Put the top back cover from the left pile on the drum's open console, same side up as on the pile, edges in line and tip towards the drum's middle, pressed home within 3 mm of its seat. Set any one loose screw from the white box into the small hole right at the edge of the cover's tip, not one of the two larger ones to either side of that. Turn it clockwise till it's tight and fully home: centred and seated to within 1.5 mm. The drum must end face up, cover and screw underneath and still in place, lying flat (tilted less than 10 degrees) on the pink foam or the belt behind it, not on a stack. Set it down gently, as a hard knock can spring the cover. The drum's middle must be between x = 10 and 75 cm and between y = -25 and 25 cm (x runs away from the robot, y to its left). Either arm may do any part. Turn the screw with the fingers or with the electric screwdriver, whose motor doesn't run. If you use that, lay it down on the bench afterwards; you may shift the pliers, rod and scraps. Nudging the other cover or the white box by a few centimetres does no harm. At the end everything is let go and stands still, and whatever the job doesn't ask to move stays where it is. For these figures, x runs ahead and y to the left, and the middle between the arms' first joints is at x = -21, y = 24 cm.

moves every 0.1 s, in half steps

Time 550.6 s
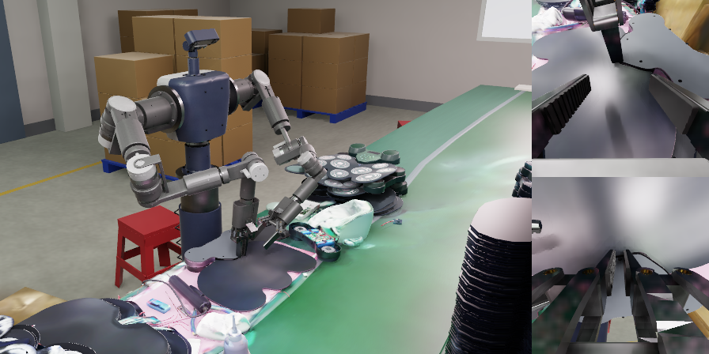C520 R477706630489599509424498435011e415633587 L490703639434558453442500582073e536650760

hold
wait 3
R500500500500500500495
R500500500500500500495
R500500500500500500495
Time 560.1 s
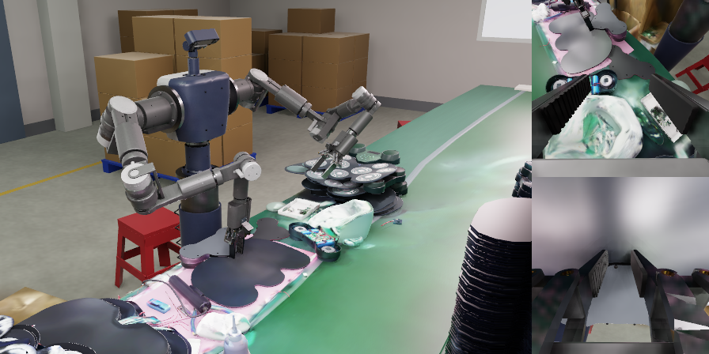C520 R473708632492599508438501422031e411639587 L546663703435571472461500592073e572628797

R486502508
R488502508e499490494
R491500506e501486494
R491500505
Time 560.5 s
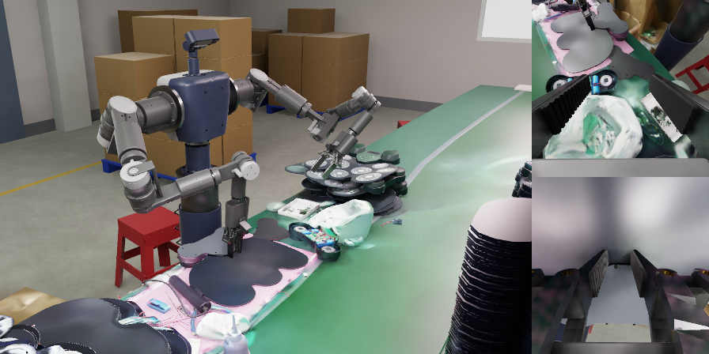C520 R471708634492599508438501422031e410637586 L546663703435571472461500592073e572628797

R491500506
R491500506
R491502506
R493502505
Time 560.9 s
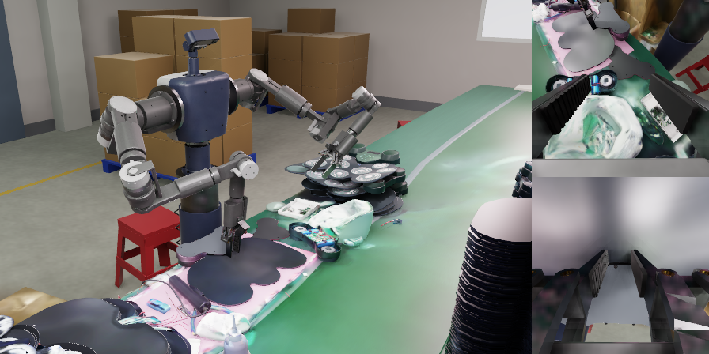C520 R470708635492599508438501422031e410637586 L546663703435571472461500592073e572628797

R493500505
R493500505e503486494
R493502505e503484494
R494500501
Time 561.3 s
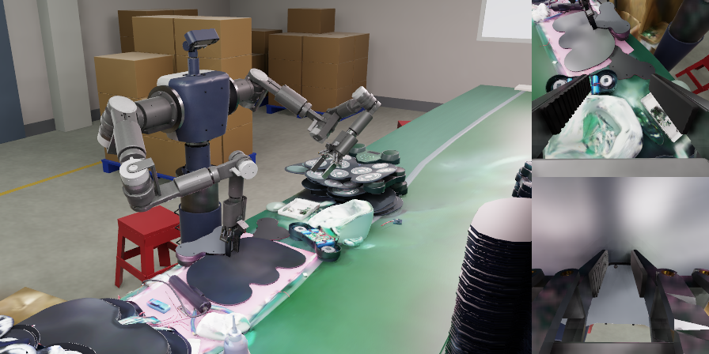C520 R469708635492599508438501422031e410635585 L546663703435571472461500592073e572628797

R493500503
R493502505
R493502505
R493500505
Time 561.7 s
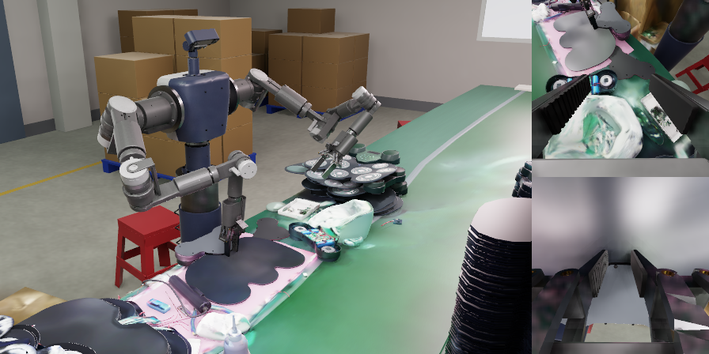C520 R468708636492599508438501422031e409635585 L546663703435571472461500592073e572628797

R493500505e503486496
R493502503e503484494
R494500501
R493500503
